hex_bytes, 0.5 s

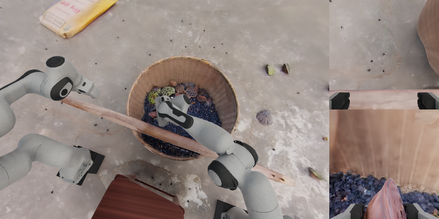R -65 1026 412, -70 71 -4, -17 -10 98, 43. L -440 796 443, -1 100 2, 94 1 -34, 78. Camera 1310, 0 92 40, 100 0 0

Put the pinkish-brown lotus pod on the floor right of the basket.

7FA8047FF80080080081C800800800800800800000
